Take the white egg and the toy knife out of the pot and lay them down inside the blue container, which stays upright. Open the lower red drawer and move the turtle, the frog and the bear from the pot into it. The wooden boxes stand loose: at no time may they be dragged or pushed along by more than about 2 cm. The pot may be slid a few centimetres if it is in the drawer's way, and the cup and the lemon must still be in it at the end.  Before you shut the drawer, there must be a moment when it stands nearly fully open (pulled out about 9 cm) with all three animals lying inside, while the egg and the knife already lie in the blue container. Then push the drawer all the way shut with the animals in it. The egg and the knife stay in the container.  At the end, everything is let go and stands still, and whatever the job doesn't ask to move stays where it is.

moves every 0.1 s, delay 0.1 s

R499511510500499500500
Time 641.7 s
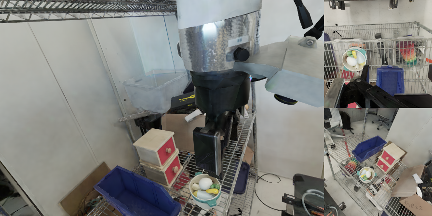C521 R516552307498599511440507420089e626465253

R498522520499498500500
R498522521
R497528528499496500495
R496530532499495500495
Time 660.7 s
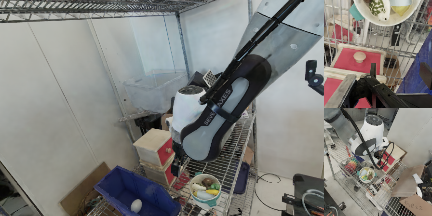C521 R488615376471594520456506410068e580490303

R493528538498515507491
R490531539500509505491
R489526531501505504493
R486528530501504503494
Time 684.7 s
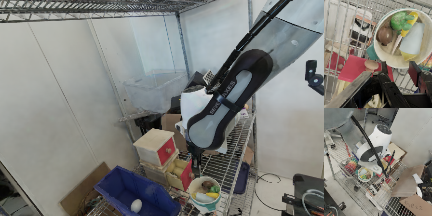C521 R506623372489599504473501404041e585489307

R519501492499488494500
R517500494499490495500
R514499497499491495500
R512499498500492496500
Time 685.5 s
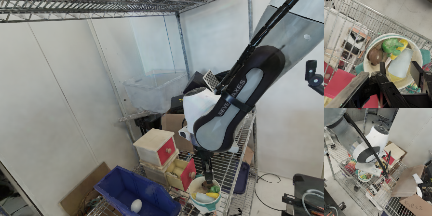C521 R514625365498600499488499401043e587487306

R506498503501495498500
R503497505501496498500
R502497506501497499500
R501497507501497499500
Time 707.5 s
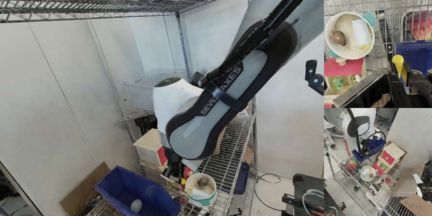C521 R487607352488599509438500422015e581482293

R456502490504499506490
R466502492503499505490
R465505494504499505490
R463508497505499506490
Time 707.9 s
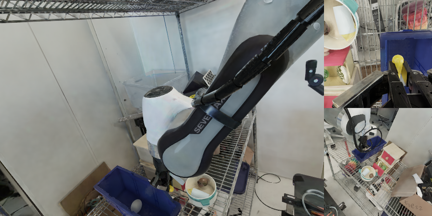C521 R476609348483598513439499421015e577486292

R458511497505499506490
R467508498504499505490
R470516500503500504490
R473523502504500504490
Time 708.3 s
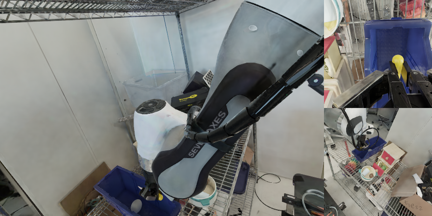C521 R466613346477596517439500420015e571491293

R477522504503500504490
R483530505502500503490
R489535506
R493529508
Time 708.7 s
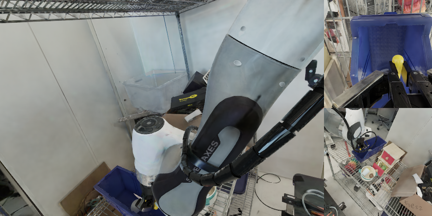C521 R461622345475595519440499420015e565497294

R495532508
R495530508
R495523506
R495519505
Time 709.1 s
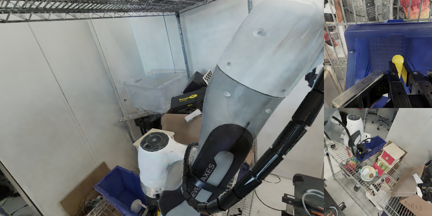C521 R460634346474595519440499420015e561504296

R496516504
R497507504
R498506504
R499505504
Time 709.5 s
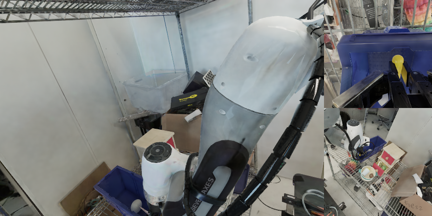C521 R460641346474595519440499420015e558509297

R499505504
R499503503
R499502503
R499501503
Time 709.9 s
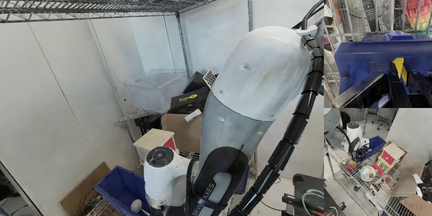C521 R461644346474595519440499420015e557511297

R499501503
R499502503
R499502503
R499500503
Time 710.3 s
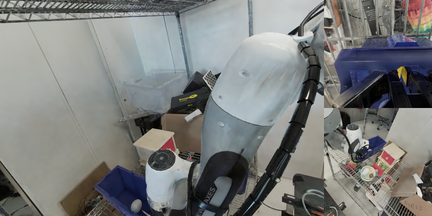C521 R461647346474595519440500420015e557512297

R499498503
R499498503501500500514
R499498503501500500512
R499498503501500500512
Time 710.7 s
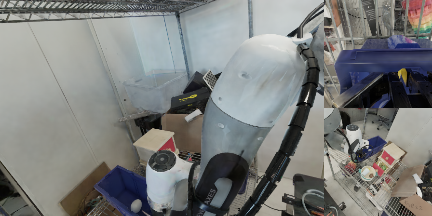C521 R461647346474595519440500420018e556513297

R499497503500500500505
R499496503
R499496503
R499497503
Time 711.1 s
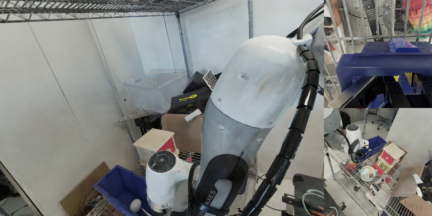C521 R461647346474595520440500420027e556513297

R500497502
R501498501
hold
hold
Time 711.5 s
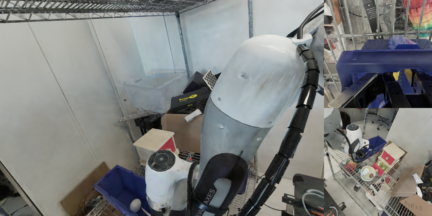C521 R460647347474594520440500420027e556513297

hold
R502500499
R501500498
R501500498
R501500498
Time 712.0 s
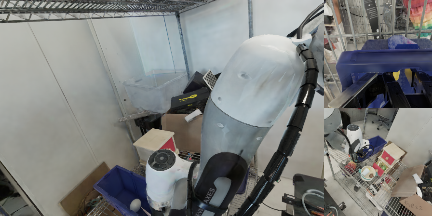C521 R460647347473594520440500420027e556513297

R501500498
R501499498
hold
hold
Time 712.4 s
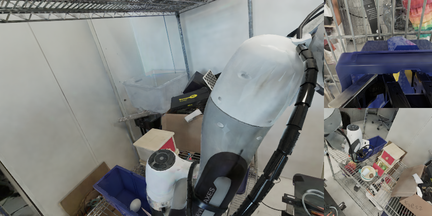C521 R461647347474595519440500420027e557512297

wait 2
R503485499
R504471498
R506450497
R509435496
R514428496
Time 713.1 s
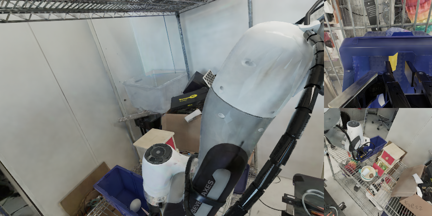C521 R459639348473594520440500420027e559508296

R518426495
R523441497498503499500
R526456500497507499500
R528473503494514498500
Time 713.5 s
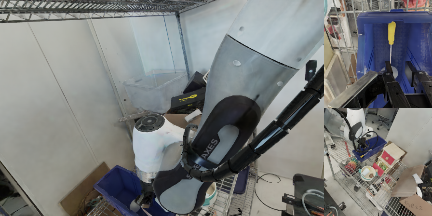C521 R461618349474594521440501420027e566496294

R527484504492520498500
R527490507490524499500
R527493510490527499500
R529494513490528499500
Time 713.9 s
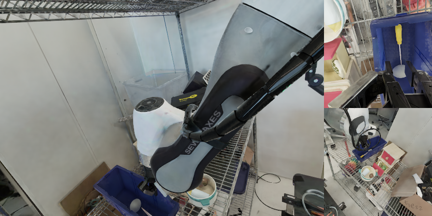C521 R468612351480596518428498431027e571490293

R529494515490528499500
R528495515490529499500
R527496515490529499500
R525498515491529499500
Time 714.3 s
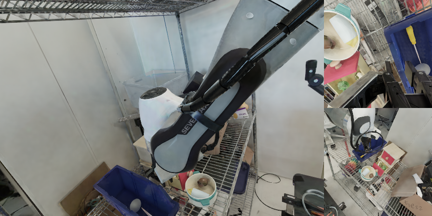C521 R477610356487598514413495451027e573489293

R524499515491529499500
R523502516492529499500
R523505517493529500500
R523508518494530500506
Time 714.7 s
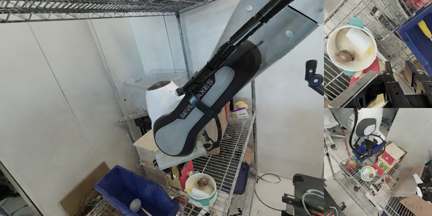C521 R486610361492599509403495476027e575488295

R523511518495530500506
R523516518495530500508
R523520518496530500500
R523524518496530499507
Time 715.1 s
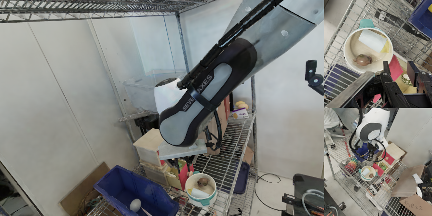C521 R494612367496600506400496502034e576488296

R523526518496530499500
R515521512497523500500
R513519512497521500500
R510517511498520500500
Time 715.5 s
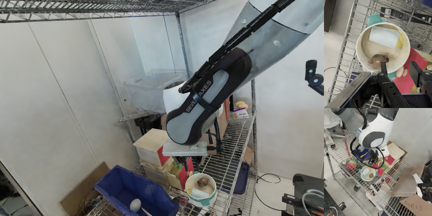C521 R501617372499600504403498526040e575490298

R510516512498520500500
R507513510498516501500
R505512510498514501507
R503511509499513501507
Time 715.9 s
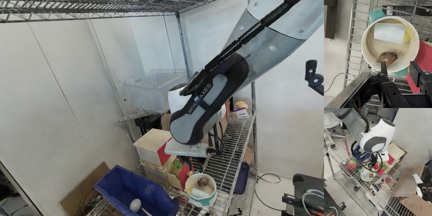C521 R506620374500600502408500539041e575491300

R502511509499513501506
R502511508499512501500
R502511509499512501500
R502510509499511500500
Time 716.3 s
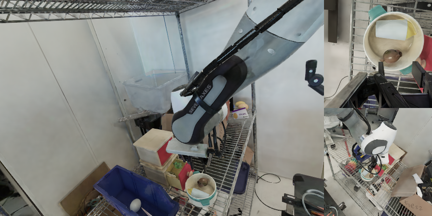C521 R508622376501600501411500546047e575492301

R501509509499510501500
R498508507500508501500
R496506506500507501500
R495505505500506501500
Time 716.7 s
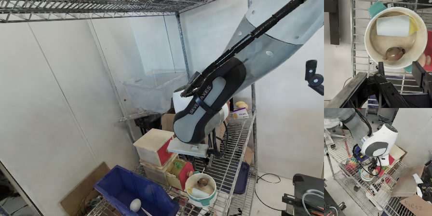C521 R510623377501600500414501551047e574493301

R495505505500505501500
R495505505500505501500
R496505504500504501500
R497504503
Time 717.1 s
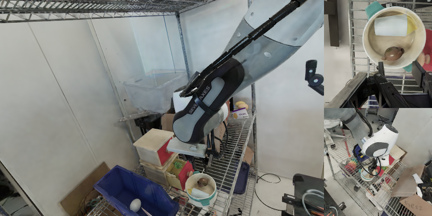C521 R509624377500600500415500553047e574493302

R497502501
R498500500
hold
hold
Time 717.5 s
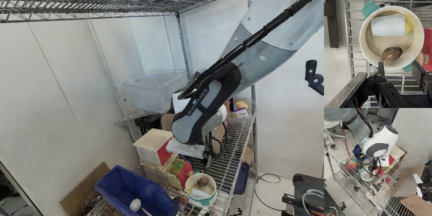C521 R508625378500600500416500555047e573495302

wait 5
R499512497500498500500
R497525495500497500500
R495535494500496500500
R494541495501495501500
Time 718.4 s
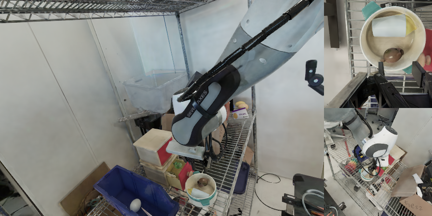C521 R508627377501600500416501555047e572496302

R494538497501496501500
R494533500501496501500
R494527502500497502500
R493522503500497502500
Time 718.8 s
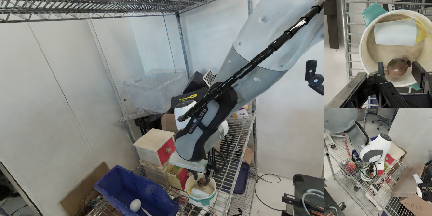C521 R508638375502600500415502553047e569500304

R493517504500497502500
R494515505501497502500
R495514506501498502500
R496513506500498502500
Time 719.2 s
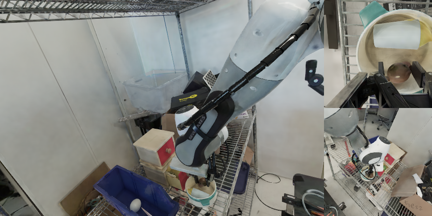C521 R508642376502600500415502553047e567503305

R497512507500498502500
R498512509500498503500
R499512510500498503500
R498509508500498503500
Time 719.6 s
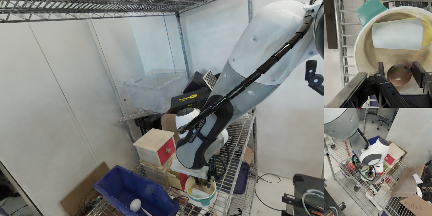C521 R508645376503600500415502553047e567505306

R497507506500498502500
R495505504500497502500
R495504503500497502500
R495504503500497502460
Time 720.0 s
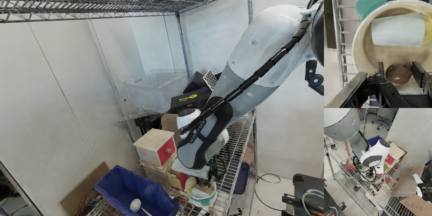C521 R509646377502600500415502553047e566506307

R496504502500498502460
R496504503500498502460
R498503502500499502465
R499502502500499501468
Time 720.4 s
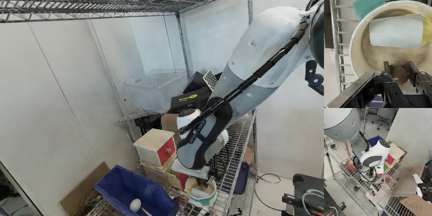C521 R508646378501600500414501552032e567507307

R500501501500500501468
R500500500500500500468
hold
hold
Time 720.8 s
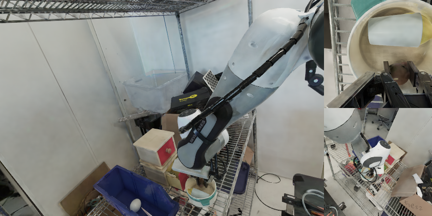C521 R508647378500600500414500551032e567507308

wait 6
R502489494
R503478489
R503458489500492500490
R505439489500485499490
R509422489499479499490
R513412489499475497490
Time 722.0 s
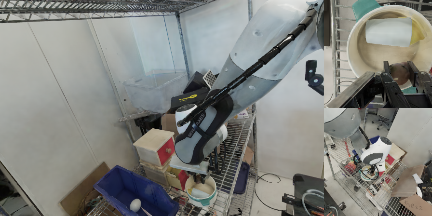C521 R505639378498600501410498544032e569502306

R513419491499475497490
R512430494499477497490
R511453497500477497490
R509471500501476497490
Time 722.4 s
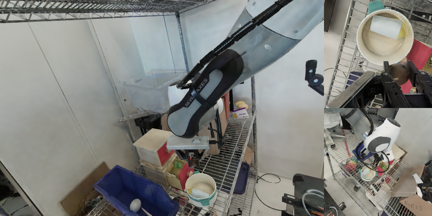C521 R504616378497600501402497522032e575492301

R506485503502474497490
R502490506502473497490
R498492510503472498490
R494492514503472499490
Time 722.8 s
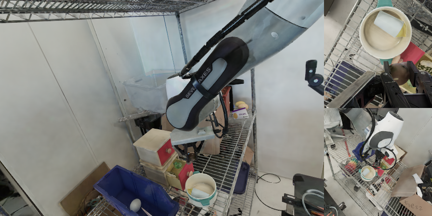C521 R503611379497600503400497496032e578490301

R492495518504472499490
R490498520504472499490
R488500522504472499490
R487500522505471499490
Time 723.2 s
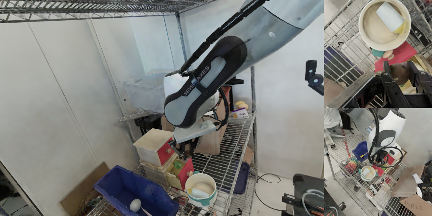C521 R499610382494600504405496469032e578491303

R486500523505471499490
R486500523505471499490
R486501523505472500490
R486502522505472500490
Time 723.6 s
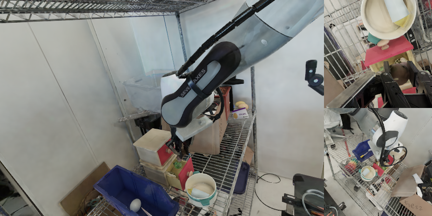C521 R495610387492599506418496443031e577495307

R488504521505472500490
R489506520505472500490
R489516519504480499490
R488525519503488499490
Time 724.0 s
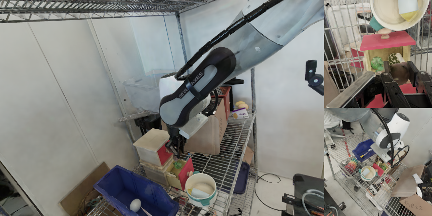C521 R491612391489599506436497423031e577499311

R489536517502494498490
R491544515502497498490
R493539513502498498490
R494538513502498498490
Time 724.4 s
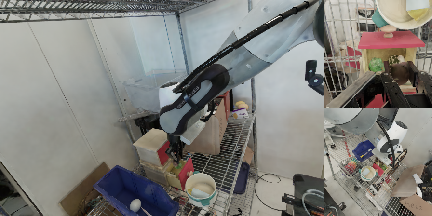C521 R489622393489599505441497419031e574507315

R494533512502498498490
R494529512503499498490
R494521511503499498490
R495517509503499499490
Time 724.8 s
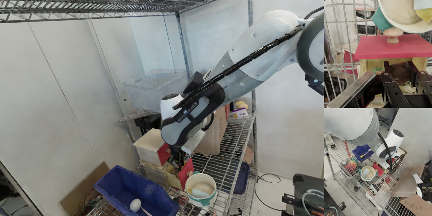C521 R488633394490599503442497419031e571515318

R496514508503499499490
R498512507503499499490
R499508507503499498490
R499507506503499498490
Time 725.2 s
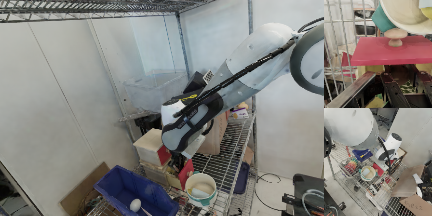C521 R487638395490599503441497419031e570519319

R499506506504499498490
R500507506504499499490
R501507506504499499490
R502507505503499498490
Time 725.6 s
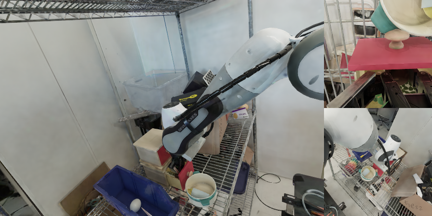C521 R487641395490599503442497419031e570521319

R502504505503499498490
R501501506503499498490
R501498507504499498514
R501497507504499498513
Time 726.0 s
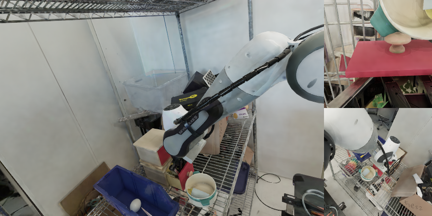C521 R487643394490599503442497419031e569522320

R501498507503499498513
R501498506503499498508
R501498505503500499500
R501499503
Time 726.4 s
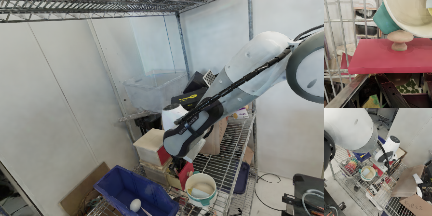C521 R487642395491599505443498418044e569522320

R501500502
hold
hold
hold
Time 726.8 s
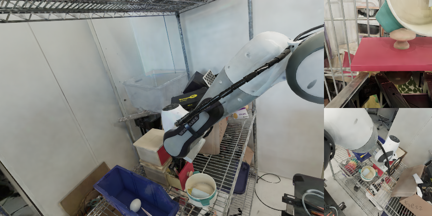C521 R487642396491599506443500418044e569522319

hold
hold
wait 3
R506499495
R510499492
